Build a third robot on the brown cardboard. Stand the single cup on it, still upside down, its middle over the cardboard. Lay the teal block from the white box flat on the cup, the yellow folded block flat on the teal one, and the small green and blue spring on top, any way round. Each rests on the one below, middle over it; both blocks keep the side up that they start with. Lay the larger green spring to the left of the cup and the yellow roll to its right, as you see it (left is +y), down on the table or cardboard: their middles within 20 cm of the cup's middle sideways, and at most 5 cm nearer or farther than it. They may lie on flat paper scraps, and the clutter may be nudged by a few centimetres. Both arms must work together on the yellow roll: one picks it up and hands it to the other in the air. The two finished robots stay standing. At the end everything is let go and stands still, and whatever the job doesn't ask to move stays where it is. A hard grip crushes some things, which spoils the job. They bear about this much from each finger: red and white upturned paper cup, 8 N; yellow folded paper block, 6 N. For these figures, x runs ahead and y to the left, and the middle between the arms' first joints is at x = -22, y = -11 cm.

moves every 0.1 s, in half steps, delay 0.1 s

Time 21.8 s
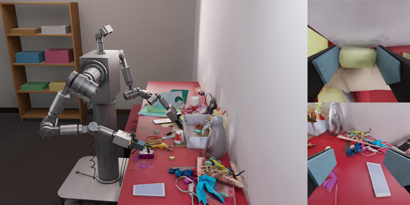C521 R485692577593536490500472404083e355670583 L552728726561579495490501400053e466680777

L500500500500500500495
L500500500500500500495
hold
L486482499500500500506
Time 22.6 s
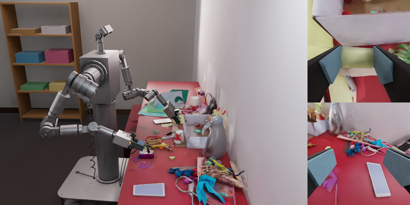C521 R485692577593536490500472404083e355670583 L546719724562578491486500401048e464681778

L461442450491532493500
L460442448491532491500e478512502
L462444448491532491500e475512495
L460446446489532493500
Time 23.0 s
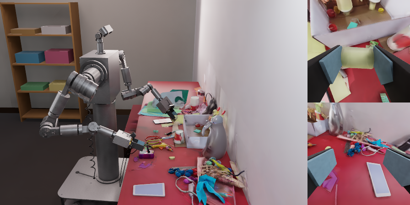C521 R485692577593536490500472404083e355670583 L537707714562573473464496407048e461682781

L462444446491534491500
L464442445493534491500
L464442445491532491500e494502484
L464442445491532491500e492504477
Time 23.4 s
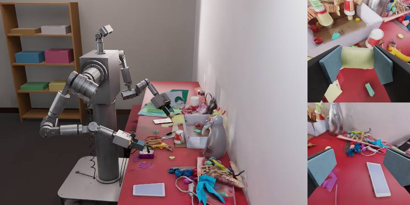C521 R485692577593536490500472404083e355670583 L529693701557566451439494421048e462682781

L462444444491532491500
L479466470495518494500
L495490494
hold
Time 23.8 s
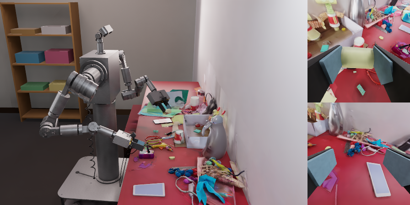C521 R485692577593536490500472404083e355671583 L523686693551562440428493431047e462682779

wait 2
R504502502502500500500e504504502
R513506505510504501500e514512503
R525514509518508502500e529522505
R538518518528508501500e545532507
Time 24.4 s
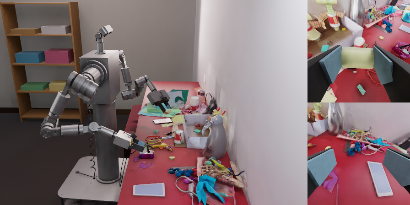C521 R487693577592537489498477403083e357672583 L523686693551562440428493431047e462682779

R549522529536508502500e559540508
R561524544543508506500e575544510
R571524561547506509500e590546513
R577518581549504511500e602544514
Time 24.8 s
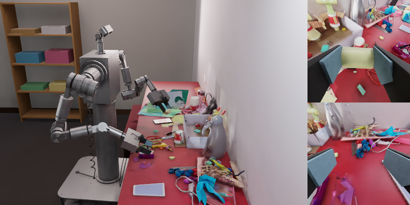C521 R498699585590544496492506400083e370680585 L523686693551562440428493431047e462682779

R581510602552498513500e614538514
R579500623552492515500e622530516
R575486637548486519500e630520515
R564474648542480522500e638510516
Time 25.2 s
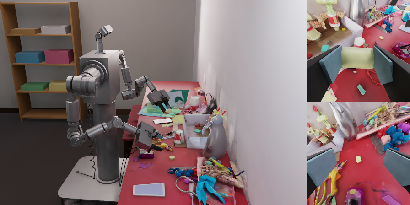C521 R515702612582554521492546412083e398687588 L523686693551562440428493431047e462682779

R548460652536476522500e638496516
R530450652529470525500e636484516
R513444643521468526500e634472516
R497440629513468525500e626462517
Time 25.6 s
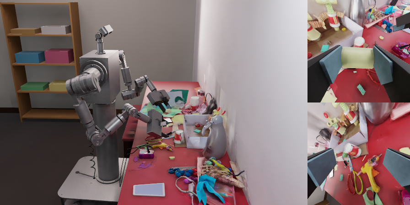C521 R521693644563560549498564423083e426685591 L523686693551562440428493431047e462682779

R481442611504466524500e614454516
R471444591498468520500e602450516
R465450570494470517500e590448513
R465458552490474515500e576448512
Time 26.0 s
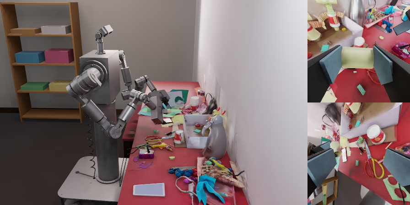C521 R515684663541568561505565424083e446677594 L523686693551562440428493431047e462682779

R467466536487478513500e564452512
R472474523489482509500e547460509
R479480514492488505500e531472505
R489488507494494503500e519484504
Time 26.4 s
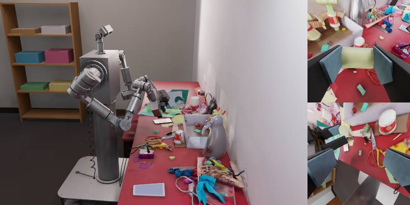C521 R508678670525576560511559420083e458668596 L523686693551562440428493431047e462682779

R496496502e506494501
hold
hold
hold
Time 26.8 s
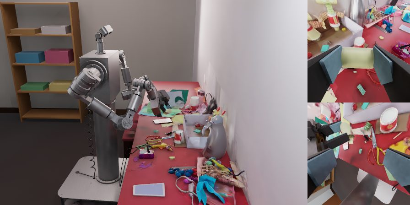C521 R507677671523577559512558419083e460666597 L523686693551562440428493431047e462682779

hold
L497502494500504498500e500500504
L490504481500516498500e505498510
L479506468500528496500e514494517
L474506458499536492500e519490524
L467506455497542490500e521488528
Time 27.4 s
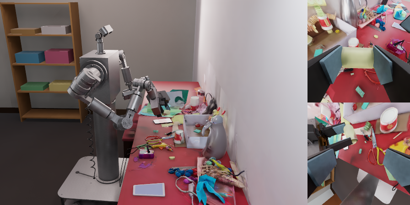C521 R507677671523577559512558419083e460666597 L520687688543560433418494443047e464681782

L465502457493544491500e523486530
L468500463491540491500e523484532
L475492472487534491500e523482532
L480488480485528493500e521482530
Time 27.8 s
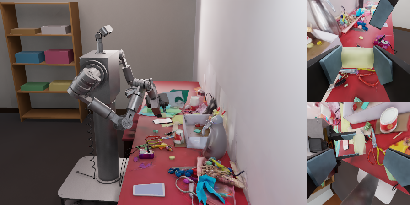C521 R507677671523577559512558419083e460666597 L512687679523553418404498472047e469678787

L489486487487522493500e519484524
L495488492489514495500e514488519
L500492496494506497500e507492511
Le502496504
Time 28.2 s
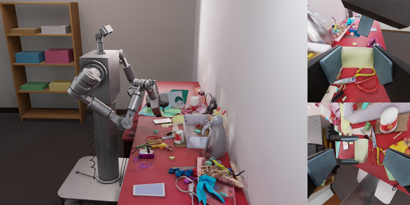C521 R507677671523577559512558419083e460666597 L510684676513544411401500485047e472675792

hold
hold
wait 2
R502508504500500500469 L497494494
R503514508502500500469 L495486488
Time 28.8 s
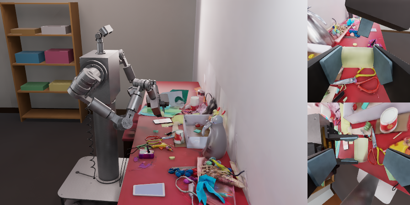C521 R507677671523577559512558419076e460666597 L510683676513544411401501486047e472675792

R501518508502500500483 L495482486
R501520508e504496477 L495480486e489512469
R501512506e511490473 L497488492e483514470
R502512500 L497488490
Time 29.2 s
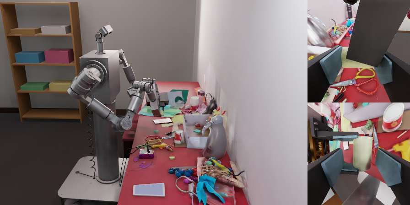C521 R508681673523577560512558420054e459667595 L509680673513544411401501486047e472675788

R504512504 L497488490
R502512504 L497488492
R500506502500500500468e507494489 L498494496e492506485
R500500502500500500469e507492489 Le491506489
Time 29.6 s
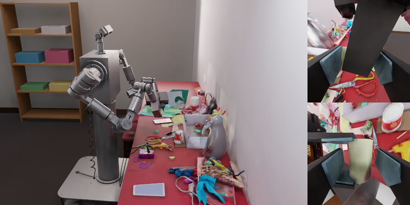C521 R508682674523576560512559420040e460666593 L508678672513544411401501486047e471676785

R502500498498500500482
R500500500500500500494
R500500500500500500495
hold
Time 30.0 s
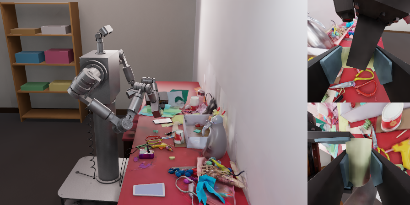C521 R508683673523577559511558419026e460666592 L508679672513544411401501486047e470677784

R500500500500500500506
L500500500500500500517
L500500500500500500517
L500500500500500500508
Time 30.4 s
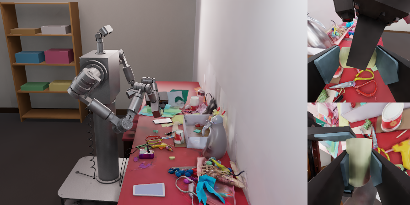C521 R508683673523577559511558419026e460666592 L508679672513544411401501486063e470677784

hold
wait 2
R497488490 L499488510
R494476483 L498474518
R494470481 L498470522
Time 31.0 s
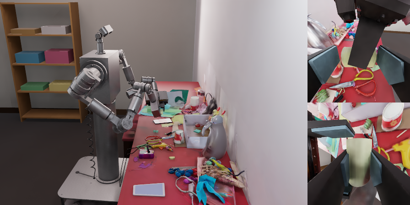C521 R507681673522577559511558420026e460665592 L508677673513544411401501486063e471677785

R492470479 L498470522
R495482486e510488481 L499484512e498500498
R500494496e507492485 L500496504e495504492
hold
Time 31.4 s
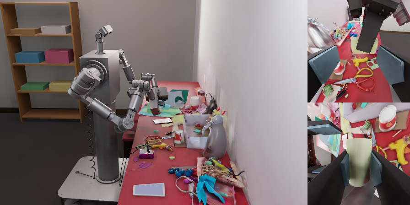C521 R506677669523577559511558420025e462664589 L508672677513544411401501486063e472676786

hold
hold
R506508499498498498500e502498498
R520532496492496497500e506494495
R535560488481492496500e510488495
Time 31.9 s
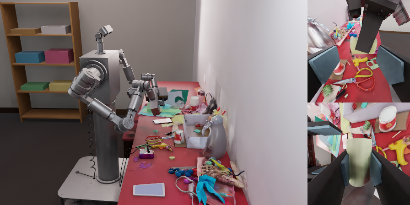C521 R508679669522578558513556419025e463663588 L508672677513544411401501486063e472676786

R550586477473490495500e514482495
R564602459467490493500e517480492
R574614436463490492500e517478490
R580614415461488490500e517476490
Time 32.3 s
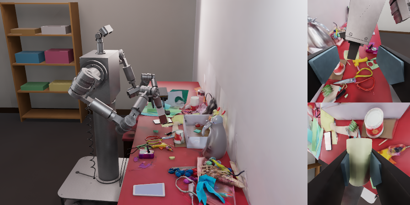C521 R518697663522587543522539410025e465660587 L508672677513544411401501486063e472676786

R580606395461490490500e515478490
R577590387463492492500e515478490
R565570391467492491500e513480493
R551548408473494493500e509486493
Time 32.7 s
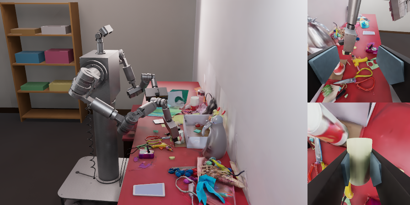C521 R535719642527594520531511406025e469655586 L508672677513544411401501486063e472676786

R530528441483498496500e506492497
R512508477e502498498
R502500496
hold
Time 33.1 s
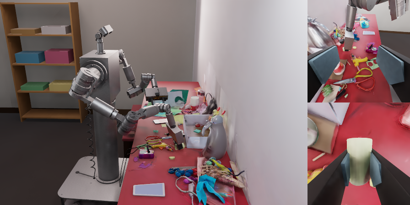C521 R540724632529595511532501405025e470654585 L508672677513544411401501486063e472676786

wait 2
R506508501
R512516503
R511520505
R508522503502500502500
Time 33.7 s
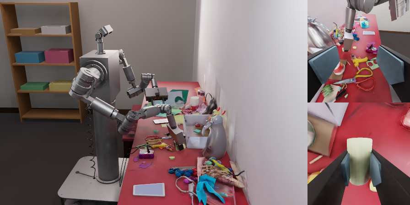C521 R542726632530595510532500405025e470653587 L508672677513544411401501486063e472676786

R506522501
R504522502
R502518502
R500516500
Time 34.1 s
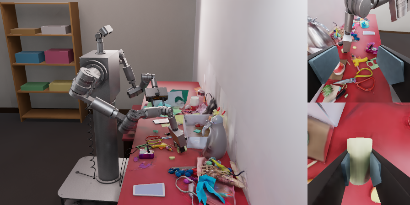C521 R544729632530595511532501405025e470653589 L508672677513544411401501486063e472676786

R500510500500500500522
R500502500500500500522
R500500500500500500511
hold
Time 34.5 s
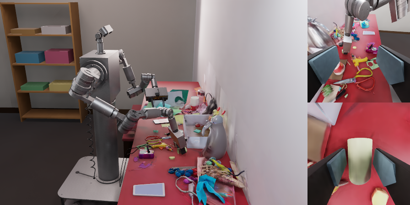C521 R544731632530595511532501405046e470654590 L508672677513544411401501486063e472676786

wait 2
R496466498
R494434499
R480424482
R466424467
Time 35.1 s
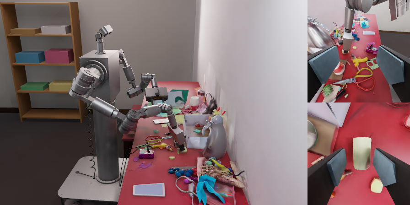C521 R542723632529595512533502406046e470653586 L508672677513544411401501486063e472676786

R481458476
R497490494
hold
hold
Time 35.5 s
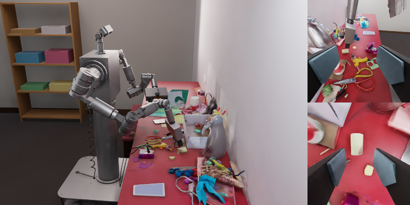C521 R538716628529595511533501406046e470652579 L508672677513544411401501486063e472676786

L508504499500498502500e504498498
L530514501502490504500e505496493
L561530504507480507500e507496487
L587544507511470511500e510494479
L608554513513462513500e513492474
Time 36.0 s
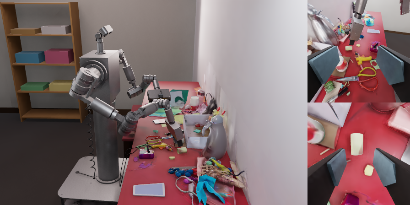C521 R538716628529595511533501406046e470652579 L517677677520548415403497475063e472675784

L619560524514458515500e513490471
L624566535514454515500e513488469
L625570543514450515500e513488467
L618572552513448513500e514486464
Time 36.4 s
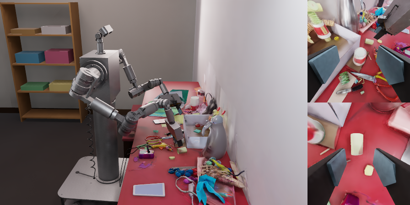C521 R538716628529595511533501406046e470652579 L543691684541560431417492444063e475673778

L609570559513450513500e514484464
L593568563513452511500e514482464
L579562562513456509500e512482465
L562558558511460509500e511482467
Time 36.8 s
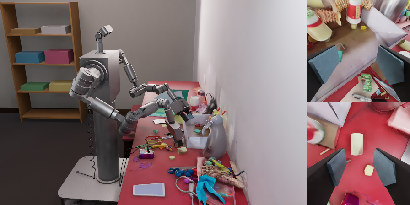C521 R538716628529595511533501406046e470652579 L565706697557570456445493417063e478670771

L550550553511464507500e509484469
L537542546511472505500e507486473
L526532536506478503500e506488479
L517522524504484502500e505492487
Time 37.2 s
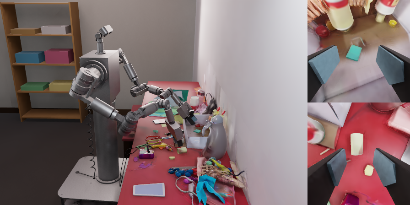C521 R538716628529595511533501406046e470652579 L575716708562575476467497406063e480667765

L508514515504492502500e501496492
L503504506e500498496
hold
hold
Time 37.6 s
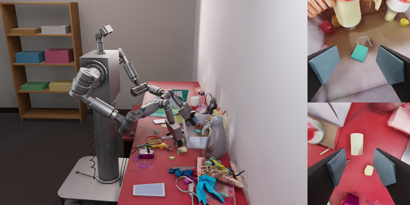C521 R538716628529595511533501406046e470652579 L577718710563576481472499404063e481665763

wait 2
L502504496e500500500
L505514487500502500500e508492495
L510524481500504500500e513482491
L514530480500504500500e520474484
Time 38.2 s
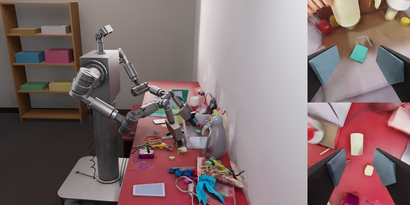C521 R538716628529595511533501406046e470652579 L578721709563576481471499404063e482664762

L516534484500504502500e524466479
L517534490e524462477
L518528500e522462480
L517522508e520466482
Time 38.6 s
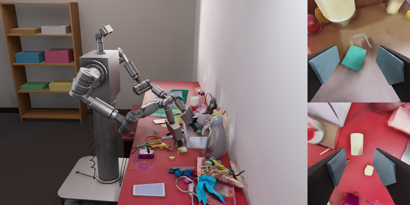C521 R538716628529595511533501406046e470652579 L581728706561576479469498405063e486657758

L513516513e515472486
L509508511e509482489
L505502506e503490494
hold
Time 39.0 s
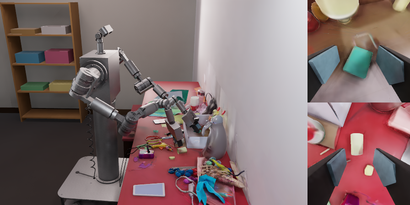C521 R538716628529595511533501406046e470652579 L583731708561576479469498405063e489653755

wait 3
L498502500
L498504500502500502500
L500506500e507486491
hold
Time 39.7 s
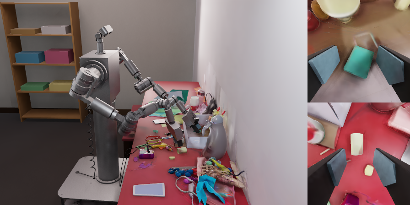C521 R538716628529595511533501406046e470652579 L583731708561577479469499405063e489652755

L500502502
L500500500
hold
hold
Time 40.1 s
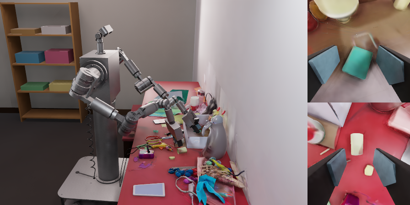C521 R538716628529595511533501406046e470652579 L583731707561577479469499405063e490650754

hold
L500502500500500500473
L500500500500500500473
L500500502500500500485
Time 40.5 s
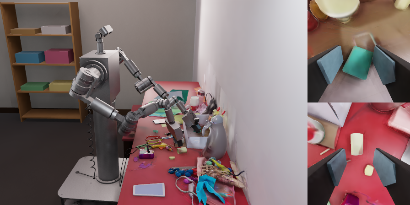C521 R538716628529595511533501406046e470652579 L583731708561577480469499405043e490650754

L500500500500500500494
L500502500500500500494
L500500498500500500494
L496470502500500500504
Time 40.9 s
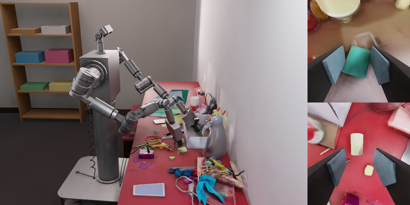C521 R538716628529595511533501406046e470652579 L583731708561577480469499405043e490651755

L494442503
L488420505
L486402501
L479396496
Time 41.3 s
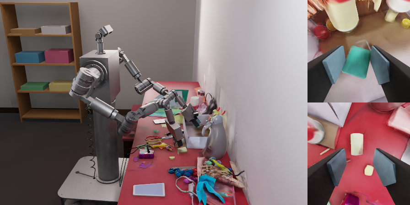C521 R538716628529595511533501406046e470652579 L581717708561577480469499405043e489656763

L471396491
L455410476
L442422464e502498496
L465458475e504496496
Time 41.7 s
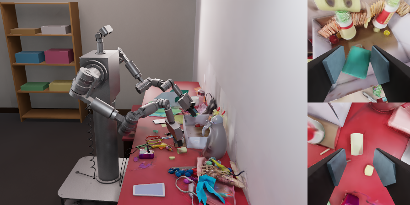C521 R538716628529595511533501406046e470652579 L571695704561577480469500405043e490657767

L493488491
hold
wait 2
L484510482500508500500e496506496
L439526434502532502500e481522492
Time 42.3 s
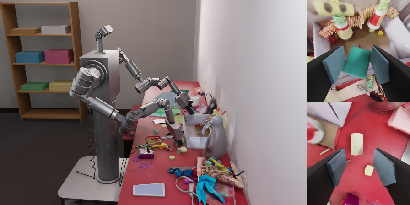C521 R538716628529595511533501406046e470652579 L570694702561577479468499405043e489657766

L386542389502556502500e464540484
L356544368500564500500e454548483
L357534382496558500500e456542482
L400518424496540500500e471528489
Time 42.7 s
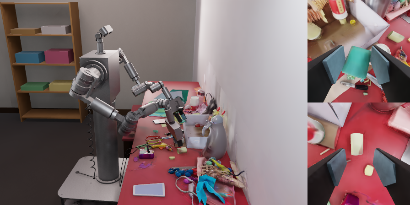C521 R538716628529595511533501406046e470652579 L546702680548577458434500425043e483664764

L459508472498514500500e487510495
L493502495
hold
hold
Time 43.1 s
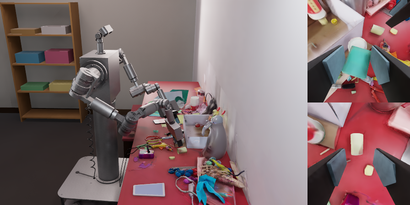C521 R538716628529595511533501406046e470652579 L537703674543577452426499433043e480667763

hold
L507502493
L513504487
L514506482
L516506482e493496473
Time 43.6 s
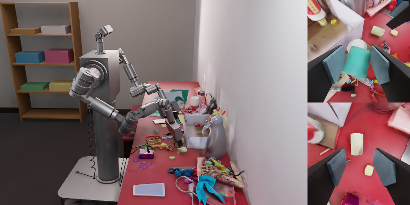C521 R538716628529595511533501406046e470652579 L539704672543576452426499433043e480666761

L516508484e493496473
L514510482
L512512485500502502500
L515510486
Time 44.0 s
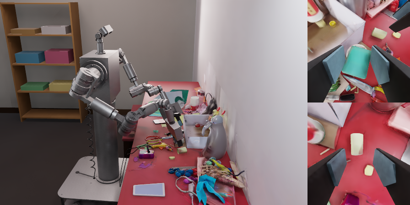C521 R538716628529595511533501406046e470652579 L542706668542577452426499433043e480665757

L513512489
L509514491
L504514496
L502514498
